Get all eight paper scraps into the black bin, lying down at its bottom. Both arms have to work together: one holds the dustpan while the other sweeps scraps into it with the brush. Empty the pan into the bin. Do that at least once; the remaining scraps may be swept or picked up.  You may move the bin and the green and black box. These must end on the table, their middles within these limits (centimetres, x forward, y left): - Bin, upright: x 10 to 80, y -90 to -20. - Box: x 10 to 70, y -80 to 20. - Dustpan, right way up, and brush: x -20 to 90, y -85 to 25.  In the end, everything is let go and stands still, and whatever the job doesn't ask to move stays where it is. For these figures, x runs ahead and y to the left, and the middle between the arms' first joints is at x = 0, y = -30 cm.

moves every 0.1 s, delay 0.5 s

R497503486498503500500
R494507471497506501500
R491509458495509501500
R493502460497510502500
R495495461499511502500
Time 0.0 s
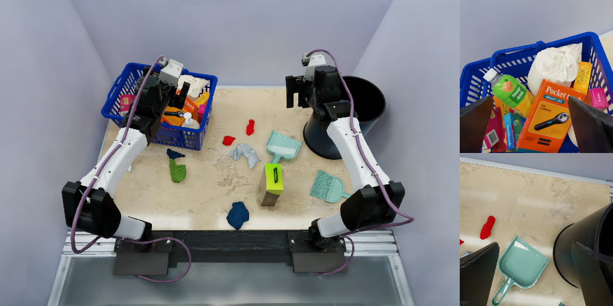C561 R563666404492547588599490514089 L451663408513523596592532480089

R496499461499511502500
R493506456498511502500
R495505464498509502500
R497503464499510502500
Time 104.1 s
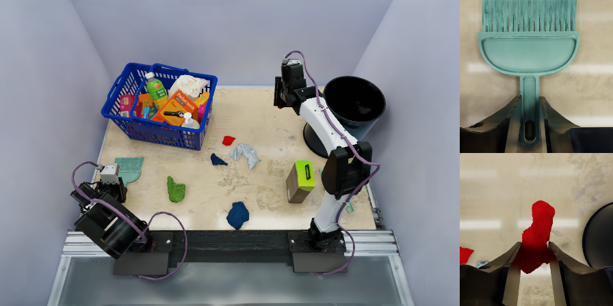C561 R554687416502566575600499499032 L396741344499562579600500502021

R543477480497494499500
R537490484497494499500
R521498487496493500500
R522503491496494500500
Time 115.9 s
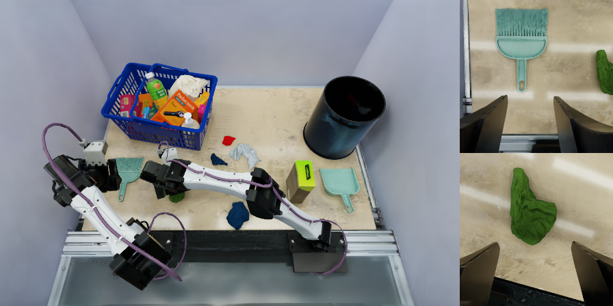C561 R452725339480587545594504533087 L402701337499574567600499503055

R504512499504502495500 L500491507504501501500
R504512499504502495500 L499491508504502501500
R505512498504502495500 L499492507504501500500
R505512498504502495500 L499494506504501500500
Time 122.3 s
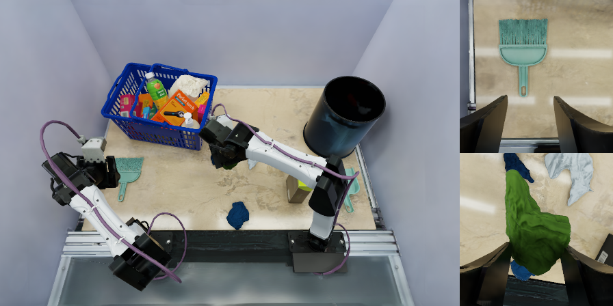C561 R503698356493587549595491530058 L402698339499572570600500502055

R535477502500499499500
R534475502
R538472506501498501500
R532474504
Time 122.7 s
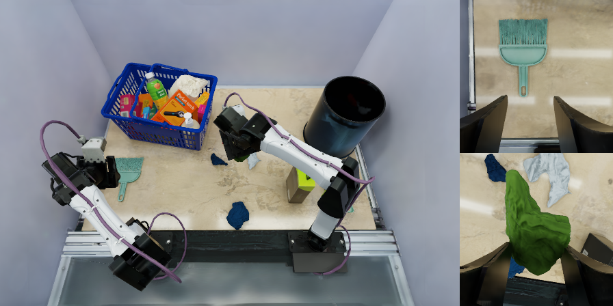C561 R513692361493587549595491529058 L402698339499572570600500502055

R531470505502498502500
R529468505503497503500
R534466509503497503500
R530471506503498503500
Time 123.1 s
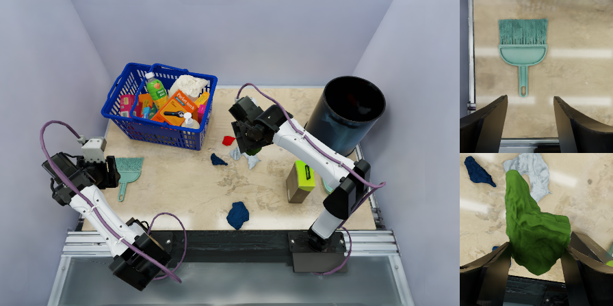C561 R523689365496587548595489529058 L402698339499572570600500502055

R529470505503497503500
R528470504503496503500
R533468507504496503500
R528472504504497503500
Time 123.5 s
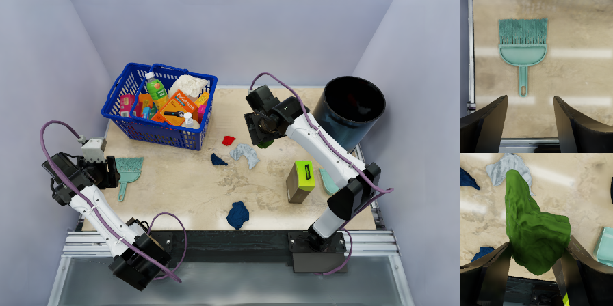C561 R533684370496587549596489528058 L402698339499572570600500502055

R527473504504497503500
R527473503504496503500
R532469508504496504500
R526474505504497503500
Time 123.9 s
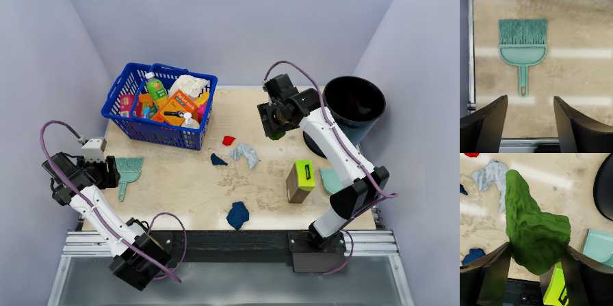C561 R543679375495586550596490527058 L402698339499572570600500502055

R525477505503496503500
R523483506502495502500
R529482510502496503500
R524484508502497502500
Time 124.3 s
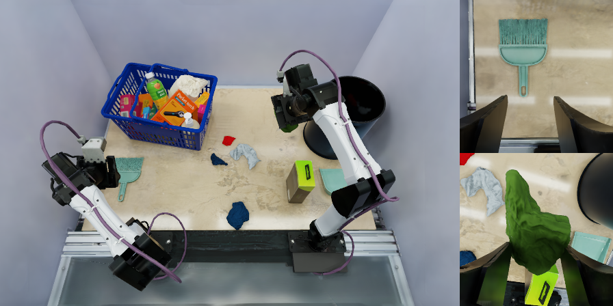C561 R553674380494585552596491526058 L402698339499572570600500502055

R523485508502497502500
R522485508502495503500
R529483511503496504500
R524486508503497503500
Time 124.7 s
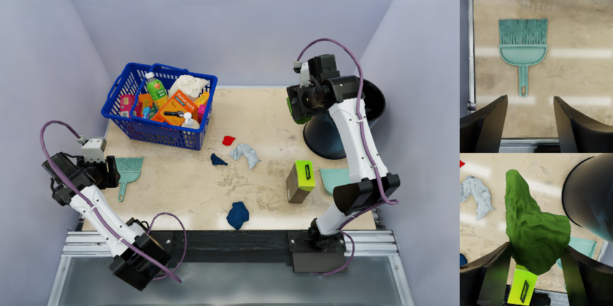C561 R564668384493583556596491525058 L402698339499572570600500502055

R522487507503496503500
R520488508503495503500
R526485513505495504500
R523488510504497504500
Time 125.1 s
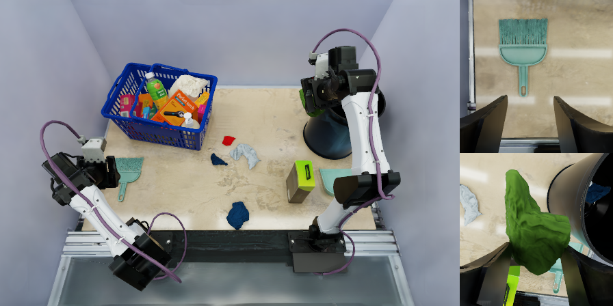C561 R574665389493581558597491524058 L402698339499572570600500502055

R522492509504496504500
R520493510504495504500
R526492514505495504500
R521492512505496503500
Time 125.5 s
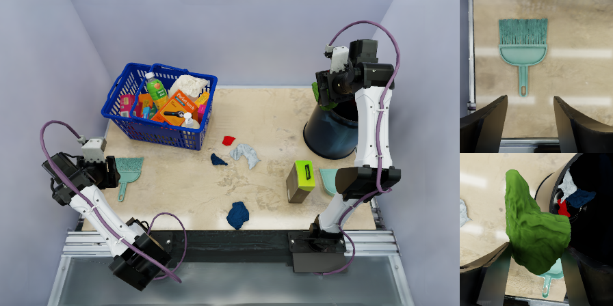C561 R584662394492579560597492523058 L402698339499572570600500502055

R520500511504495503500
R517506511503494504500
R521507515504494504500
R519505515504495503500
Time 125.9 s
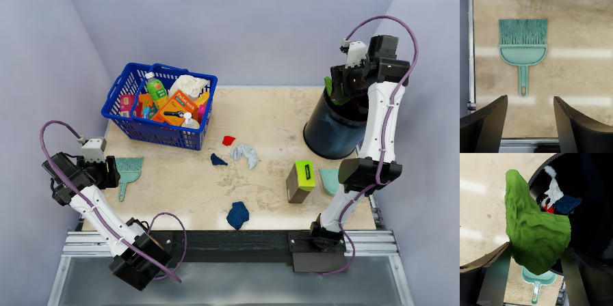C561 R595661399491577563597493522058 L402698339499572570600500502055

R513507513503495503500
R505505510503495502500
R501503509503495502500
R503503508503497502500
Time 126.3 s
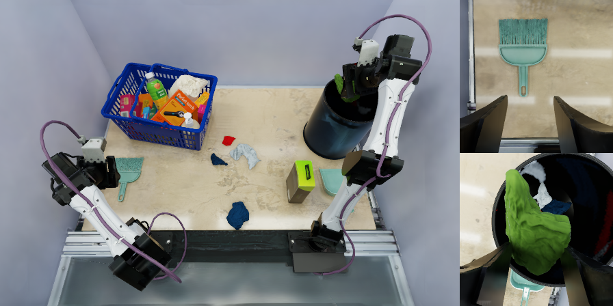C561 R605663402490576564597494523058 L402698339499572570600500502055

R502505508502497503500
R501505507502497503500
R500504506502497503500
R499503506502498502500
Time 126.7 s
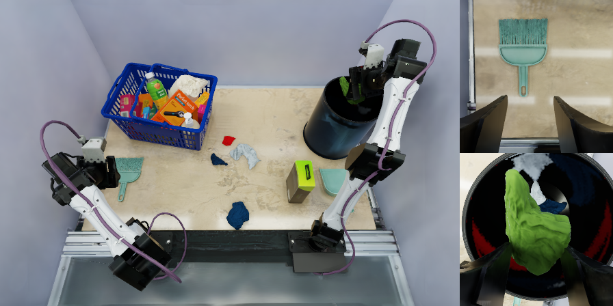C561 R612669405488577562597496524058 L402698339499572570600500502055

R499503505501498502500
R499505505501498503500
R498504505501498503500
R497500503502498503500
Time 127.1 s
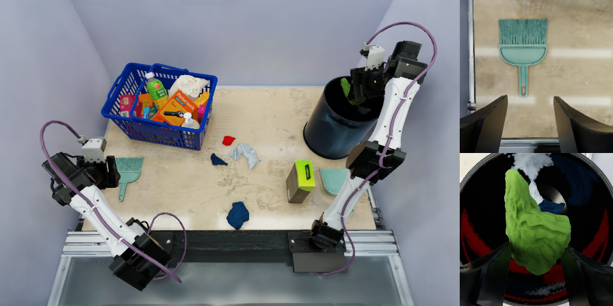C561 R614672407487578562597497525058 L402698339499572570600500502055

R495496503502498502500
R494496503503498502500
R494496503502498502500
R494495502503498502500
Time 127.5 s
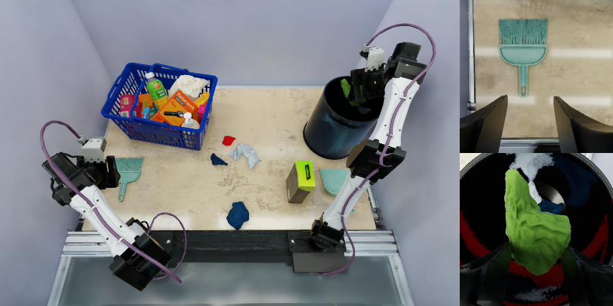C561 R615675408487578561597497525058 L402698339499572570600500502055

R494494501502498502500
R495495501502498502500
R496495500
R498495500
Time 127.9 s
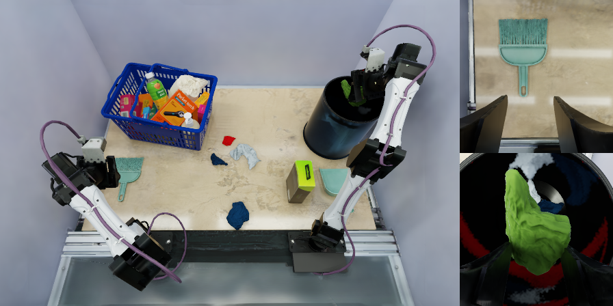C561 R616675408486579560597498525058 L402698339499572570600500502055

R499496500
R500496499
hold
R500501498
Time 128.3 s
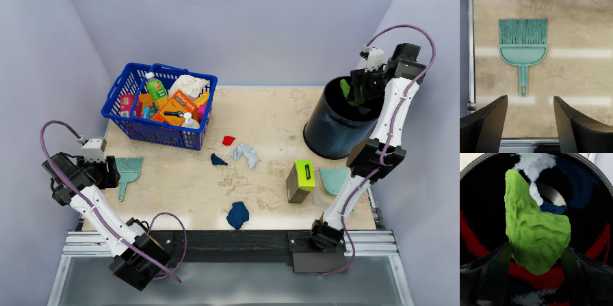C561 R615675409484578561596499526058 L402698339499572570600500502055

R500501498
R500501498
R500502499
R500502499
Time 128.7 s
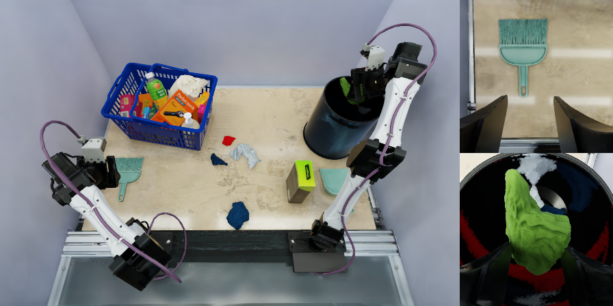C561 R615674409483576562596499527058 L402698339499572570600500502055

R500502499
R501502500
hold
hold
R501502500500501500530
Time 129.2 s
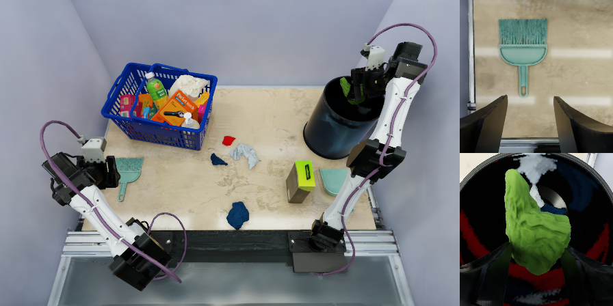C561 R614674409483577562596499527058 L402698339499572570600500502055

R500502500500501500530
R500500497499502500523
R499498495498504500500
R492487487498509501500
R486478478496515502500
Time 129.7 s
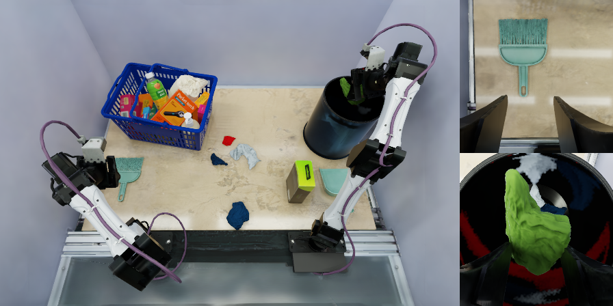C561 R614674408483577562596499527062 L402698339499572570600500502055

R477471470495518502500
R468465464495519501500
R464463463496518501500
R462470463496517500500
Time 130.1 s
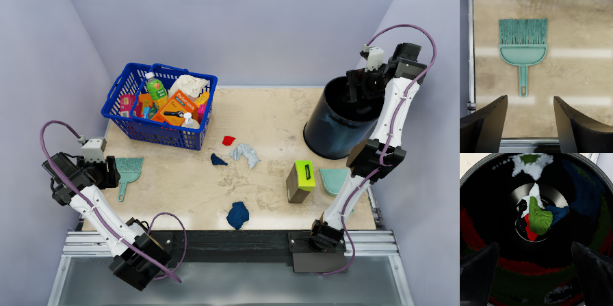C561 R614675408483577561596500526088 L402698339499572570600500502055

R463481463494517501500
R462490464493517500500
R462496465492516500500
R462499466493515500500
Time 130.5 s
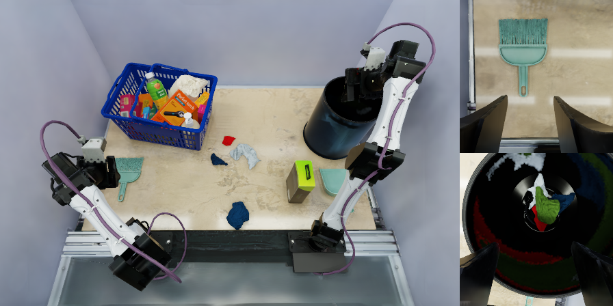C561 R609670403490580559599503514088 L402698339499572570600500502055

R464500465494515500500
R476499473496513499500
R476500473497512499500
R475502474497512499500
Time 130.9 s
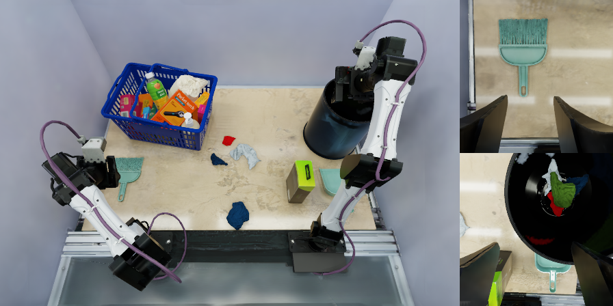C561 R597664394496583556600504502088 L402698339499572570600500502055

R468507470495512500500
R474502476497510499500
R476503475498511499500
R477506473497512499500
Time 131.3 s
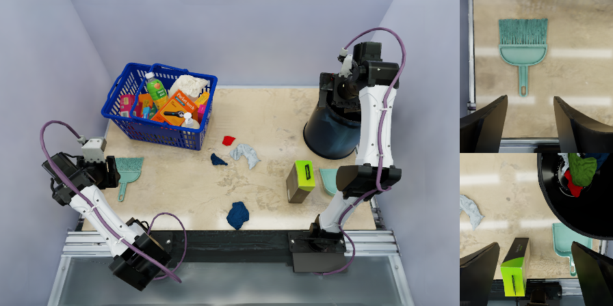C561 R585665386499586550600505495088 L402698339499572570600500502055

R471510469496512499500
R476506475498510499500
R478507475498511499500
R479509474498512499500
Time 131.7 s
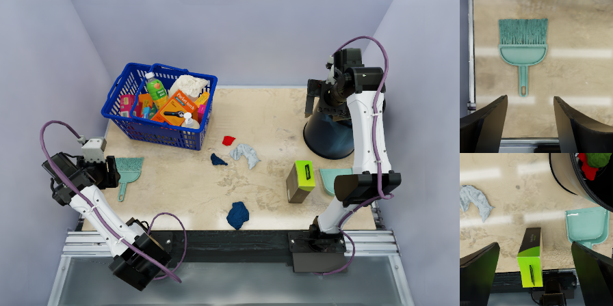C561 R575667379500589546599505489088 L402698339499572570600500502055

R474513470497512498500
R478509475498510498500
R480510475498511498500
R481512476498512498500
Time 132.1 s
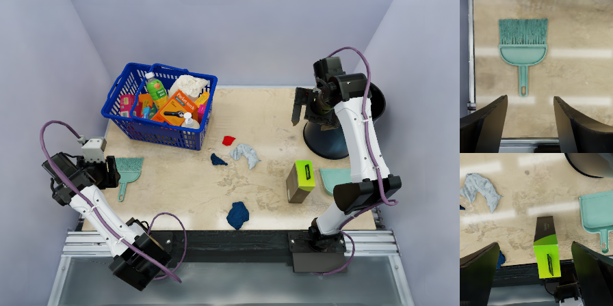C561 R565670372502591542599505484088 L402698339499572570600500502055

R477516471497511498500
R481512475499509498500
R483513476499510499500
R483515476500511499500
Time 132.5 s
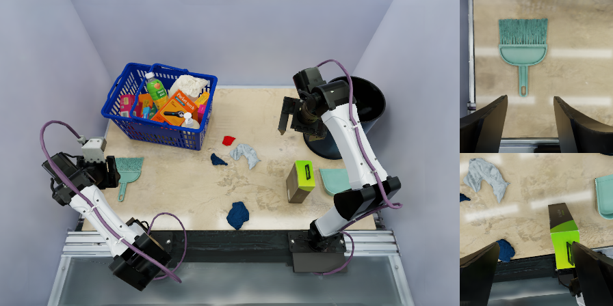C561 R556674365503593538598505480088 L402698339499572570600500502055

R478518473499510499500
R482514479500509499500
R482515482501510500500
R482517483502511500500
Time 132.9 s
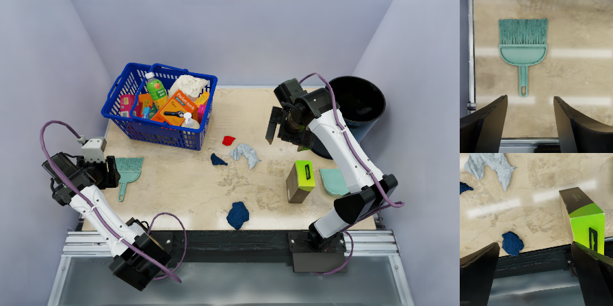C561 R547679359504594533597505475088 L402698339499572570600500502055

R477522478501510500500
R481517482502508500500
R482517484503509500500
R482520483503509501500
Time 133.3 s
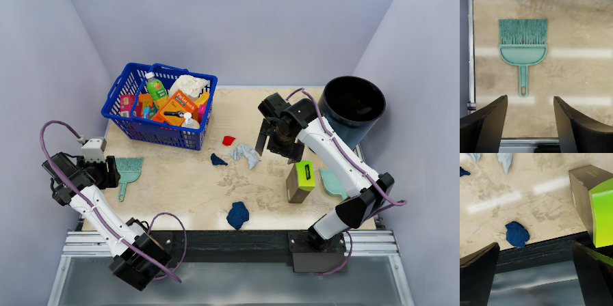C561 R539685350505596528596504471088 L402698339499572570600500502055

R479525479502509501500
R483521483502508500500
R483520484502509501500
R481522483501509501500
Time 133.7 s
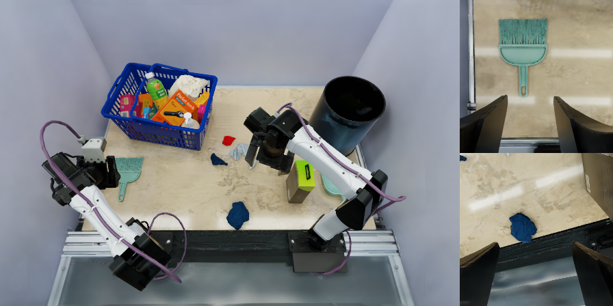C561 R532691343506597524594503466088 L402698339499572570600500502055

R479530478500508500500
R483526481500507500500
R482528481499508500500
R481529480499508501500
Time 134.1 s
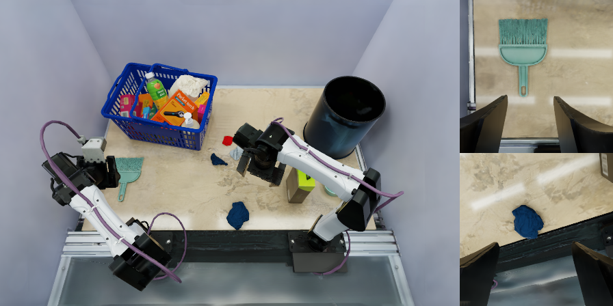C561 R525698336506597523593503462088 L402698339499572570600500502055

R478533476498508501500
R482529479499507500500
R482529481499507501500
R482531481499507501500
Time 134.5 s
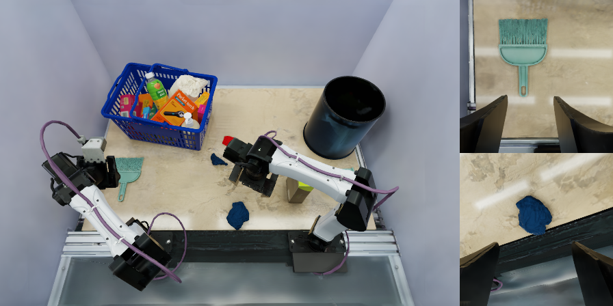C561 R519704330505598521591504459088 L402698339499572570600500502055

R482534479499506501500
R486530482499505500500
R492528487500504499500
R498525491500504498500
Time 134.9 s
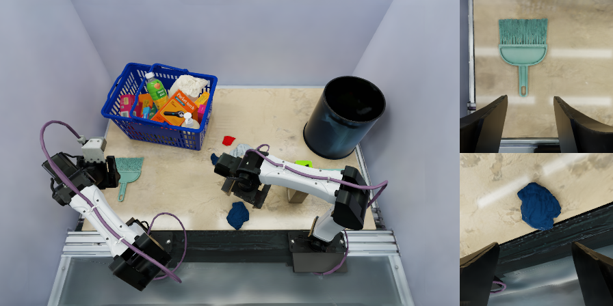C561 R513712323505598519589504455088 L402698339499572570600500502055

R503525492500503497500
R505524492500502496500
R506520493500501496500
R505517494501501496500
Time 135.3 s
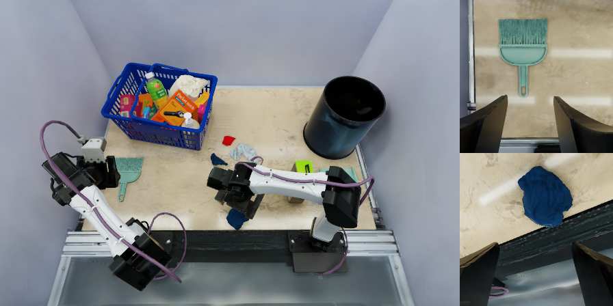C561 R508721317504599516588505453088 L402698339499572570600500502055

R506515494501501496500
R507515494501501496500
R508515494501501495500
R509515494500501495500
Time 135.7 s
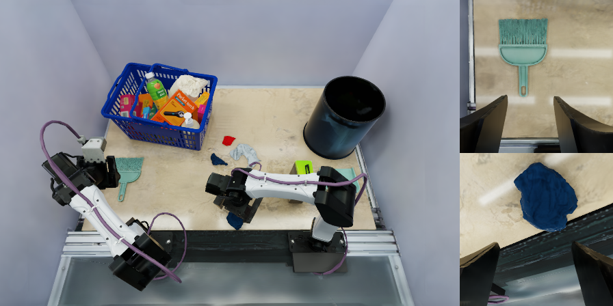C561 R507727316504599515587504451088 L402698339499572570600500502055

R508513495501501496500
R509510496501501496500
R509507497501501496500
R508506497501501496500
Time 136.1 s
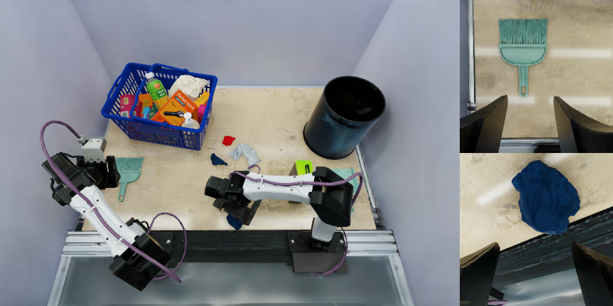C561 R506729315505599515587503451088 L402698339499572570600500502055

R508506497501501496500
R508506497501501496500
R508505497501500496500
R507504499501500497500
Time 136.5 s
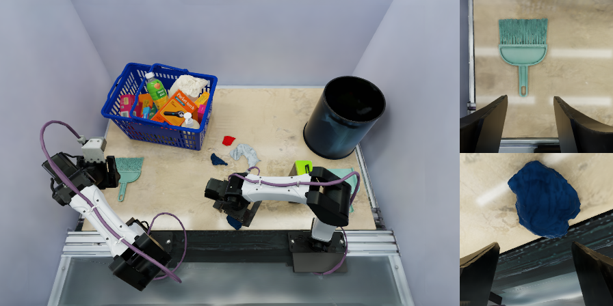C561 R506732314505599515587503451088 L402698339499572570600500502055

R505502501
R503500502
R502499502
R501499502
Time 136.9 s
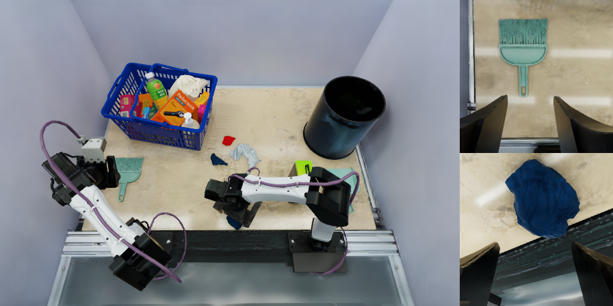C561 R507732313506599515587502451088 L402698339499572570600500502055

hold
hold
hold
hold
